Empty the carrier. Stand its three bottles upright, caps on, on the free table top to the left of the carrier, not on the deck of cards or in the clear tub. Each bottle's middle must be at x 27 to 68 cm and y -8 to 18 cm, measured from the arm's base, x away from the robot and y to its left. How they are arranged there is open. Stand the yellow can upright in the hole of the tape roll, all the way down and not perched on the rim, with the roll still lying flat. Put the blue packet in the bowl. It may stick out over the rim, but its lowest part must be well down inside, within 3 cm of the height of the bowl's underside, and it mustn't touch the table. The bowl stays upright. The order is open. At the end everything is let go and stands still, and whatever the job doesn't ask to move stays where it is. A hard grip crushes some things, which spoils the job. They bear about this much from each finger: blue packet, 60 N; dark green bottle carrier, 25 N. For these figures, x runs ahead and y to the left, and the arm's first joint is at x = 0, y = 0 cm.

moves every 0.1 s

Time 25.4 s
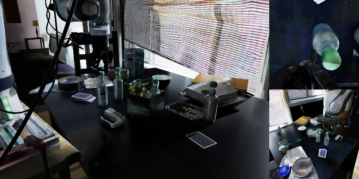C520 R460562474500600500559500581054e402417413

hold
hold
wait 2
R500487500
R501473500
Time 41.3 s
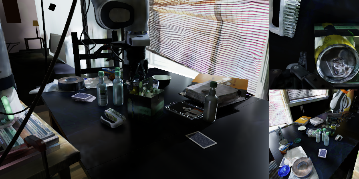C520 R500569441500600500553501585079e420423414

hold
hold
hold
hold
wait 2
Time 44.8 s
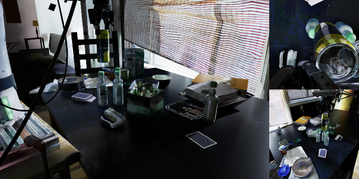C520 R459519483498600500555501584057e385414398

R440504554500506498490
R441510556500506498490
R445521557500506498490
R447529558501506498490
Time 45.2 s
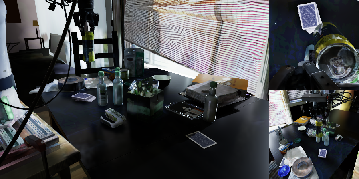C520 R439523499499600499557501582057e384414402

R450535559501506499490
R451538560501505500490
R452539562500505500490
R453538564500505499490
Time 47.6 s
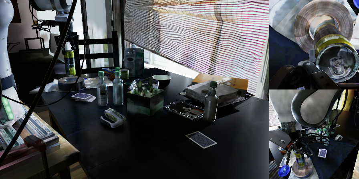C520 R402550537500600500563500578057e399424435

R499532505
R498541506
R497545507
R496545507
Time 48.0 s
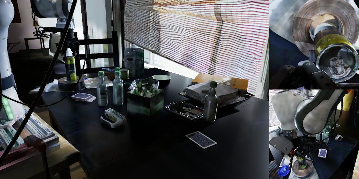C520 R403560536500600498563501578057e402427440

R496537507
R496529507
R496517507
R497509507
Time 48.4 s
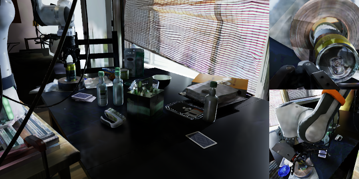C520 R403569537500600498563502578057e404430444

R497504507
R497502506
R497502504502499500525
R498502502501499500525
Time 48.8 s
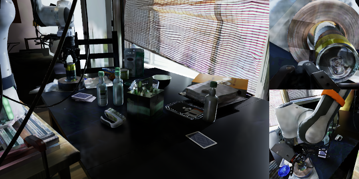C520 R402569538500600500562500578060e404431445

R499502501500500500525
R500502499500500500518
R500503498499500500509
R500503497
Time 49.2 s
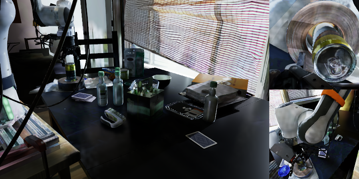C520 R402568539500600500562500578081e403431445

R500503497
R499503497
R499502498
hold
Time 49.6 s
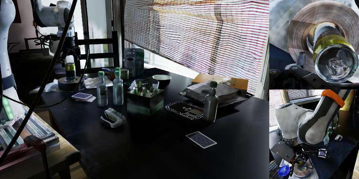C520 R402569538500600500562500578081e403431445

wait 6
R501485499
R501472499
R505446502
R508425503
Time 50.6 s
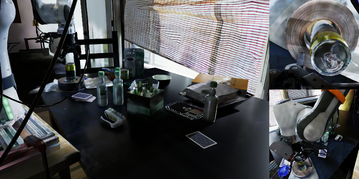C520 R404563540501600500563499578081e403430444

R526434516500501501500
R544453528
R560482538500501503500
R570504545499501505500
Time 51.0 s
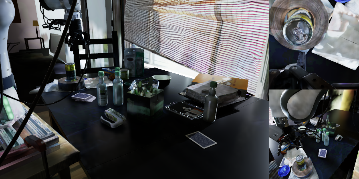C520 R417547547505600501564496576081e403428441

R573518552498501505500
R573523557498501505500
R571523560499500505500
R571521561499500504500
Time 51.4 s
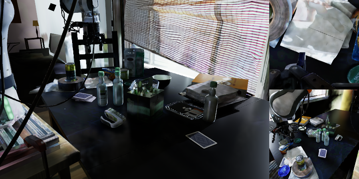C520 R439552560503600500567498574081e412440452

R561517554500499504500
R551514547500499504500
R531509533500499503500
R516505522500498503500
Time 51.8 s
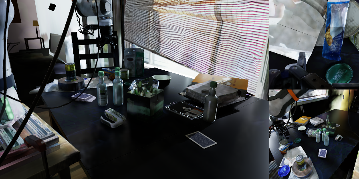C520 R454556571502600499568499573081e418454461

R505501514500498503500
R501498508500497503500
R499497506500497503500
R499498504500497503500
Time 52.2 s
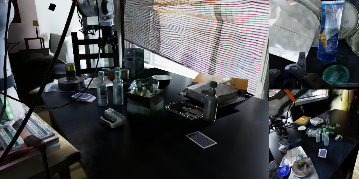C520 R455556573502600499567499574081e419457463

R499499503500498503500
R498501502
R497502502
R496501501
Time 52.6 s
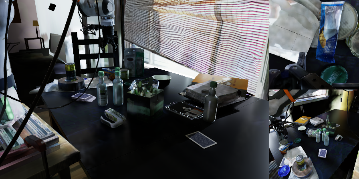C520 R455556574501600499566500575081e419459464

R497500500
R498499499
hold
hold
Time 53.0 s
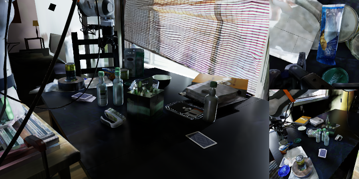C520 R454556574500600499566501575081e419459464

R501499498
hold
hold
hold
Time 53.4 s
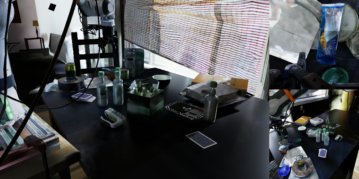C520 R455556574499600499566501575081e420459464

hold
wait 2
R504511495500503499486
R509522492500505499486
R514535489500508499489
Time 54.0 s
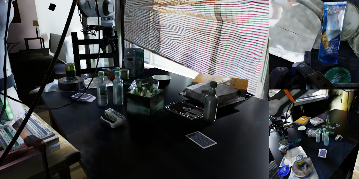C520 R455557573499600498567502574069e420459464

R519545489501511499500
R517547493502510498500
R512546497502507498500
R506542501502505498500
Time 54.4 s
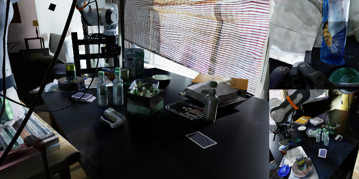C520 R459571569498600497572503570067e422463464

R503539504502503498500
R503535505502503498500
R504533506502503497500
R504524506502503497500
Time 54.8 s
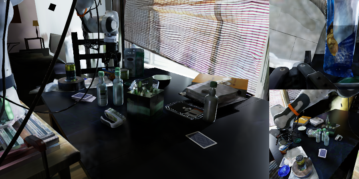C520 R459581568497600497572504569067e423467466

R504515507503502497500
R504507508503502497500
R504503508502502497500
R504503507502502497500
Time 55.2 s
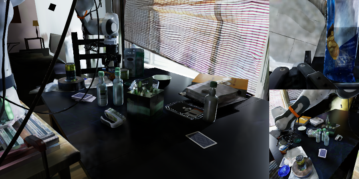C520 R459583568497600498572503569067e423468466

R504503507502502497500
R503503506501502497500
R502503504
R501503503
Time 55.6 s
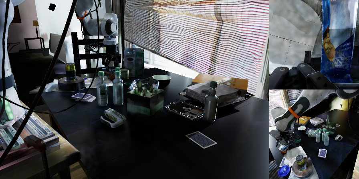C520 R460583570500600499573501568067e423468467

R501502502
R502501502
hold
hold
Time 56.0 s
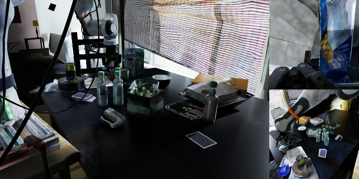C520 R460583570500600499574500568067e422469467

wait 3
R499500498
R499500498
R499500498
R499500498
R499500498500500500460
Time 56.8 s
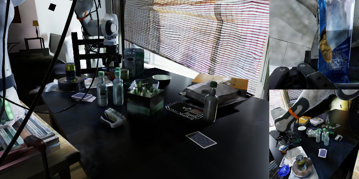C520 R460583570500600500574500568066e422469467

R499500498500500500460
R499500498500500500460
R499500498500500500460
R499500498500500500460
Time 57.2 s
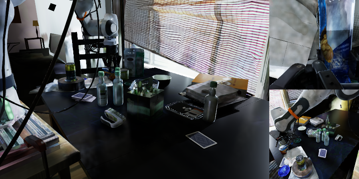C520 R460583570500600500574500568037e422469467

R499500498500500500462
R499500498500500500463
R499500498500500500463
R499500498
R499500498
R499500498
R499500498
R499485498
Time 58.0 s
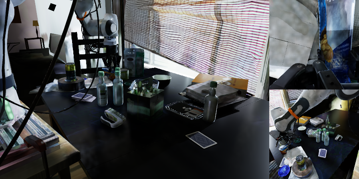C520 R460583570500600500574500568037e422469467

R499471499
R500444499
R500420499
R509408492499498501490
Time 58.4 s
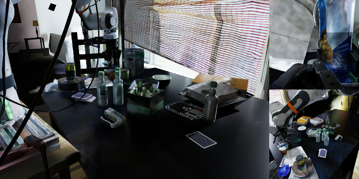C520 R461571571501600501574498567036e421463465

R517406486499496500490
R526429481499484496490
R531454479498472493490
R536478476497464490490
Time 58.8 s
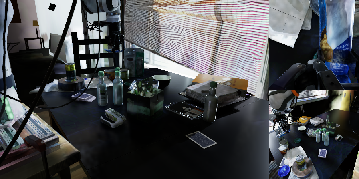C520 R468549568505600502563496578036e421452459

R541491475497460486490
R548498476498458485490
R552499476499457484490
R554499475499457484490
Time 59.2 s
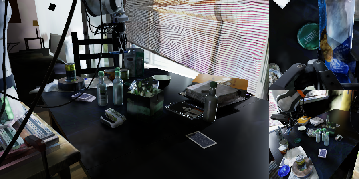C520 R481551561517598505527491596036e423448454

R555498474499457484490
R554497474499456484490
R553496475499456484490
R552496476499456484490
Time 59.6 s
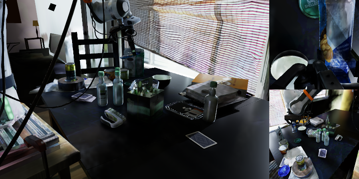C520 R498553554527595515484489598036e428446448

R551496477499456484490
R550496479499456484490
R550496480499456484490
R543496484500462486490
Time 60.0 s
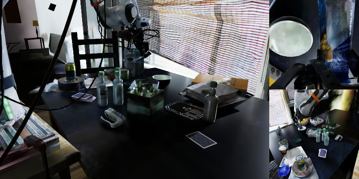C520 R513554546531591527445494583036e435445441

R537496489500468488490
R524497498500479491490
R514497506500487494490
R507497511500492496490
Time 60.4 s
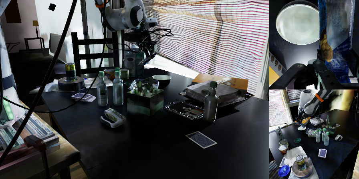C520 R519554541531589532430498571036e440446436

R505496512500494497490
R507496510500496497490
R509497508500496497490
R510497507501497497490
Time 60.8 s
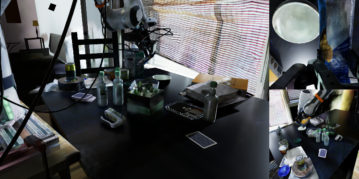C520 R519553543531589533427500569036e440446436

R509498506
R507499505
R504500503
R501500503
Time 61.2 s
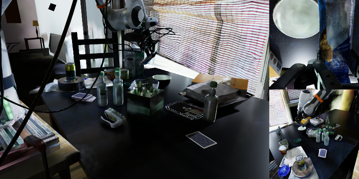C520 R521553544532588534427500568036e441447437

hold
hold
hold
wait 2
R512504501502502498490
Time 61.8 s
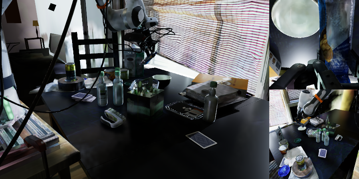C520 R521553545532588535426500568036e441448437

R525509503504502495490
R550518506509504490490
R569527510513506487490
R568537512513506487490
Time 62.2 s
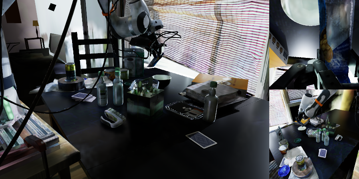C520 R534556545540582542428500570036e445455439

R560543515512506488490
R542545516508504491490
R528543517505503494490
R517538515503502496490
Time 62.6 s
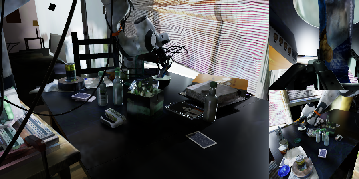C520 R545571546547575546430500571036e450471445

R511533512502502497490
R509525508502502498490
R508519506502502498490
R507509505502502499490
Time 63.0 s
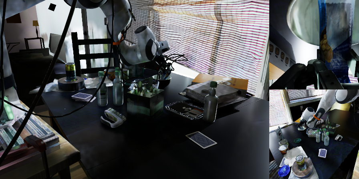C520 R546580548548574547430500571036e451479447

R507503504
R506498503
R504498502
R503498502
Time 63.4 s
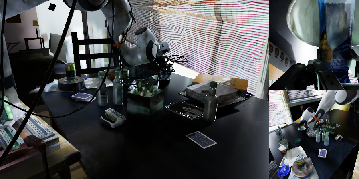C520 R547580548548574548430500571036e451481447

R503498502
R503499501
R502500501
hold
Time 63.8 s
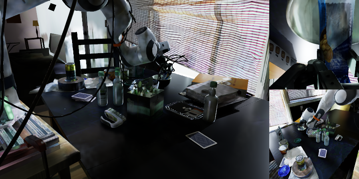C520 R548580549549573547431500572036e451482448

hold
hold
hold
hold
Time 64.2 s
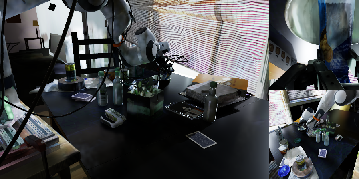C520 R548580549549573547431499573036e451482448

hold
R500500499499500500530
R500500499499500500530
R499500499499500500530
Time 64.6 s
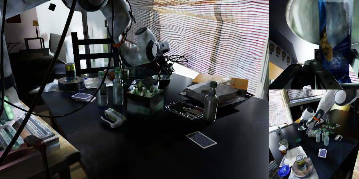C520 R548580549549573547431499573048e451482448

R499500500499500500522
R499500500499500500513
hold
hold
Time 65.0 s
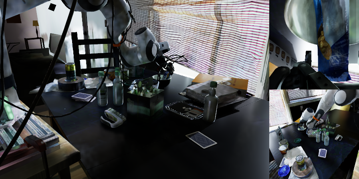C520 R548580549549573547431500573066e450482449

hold
hold
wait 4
R495491495498500502500
R491484491496500504500
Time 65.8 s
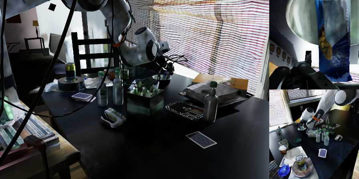C520 R548580549549574546432501573066e450480448

R481467483492500509500
R469453475489500513500
R461443468487498516500
R454437462486497517500
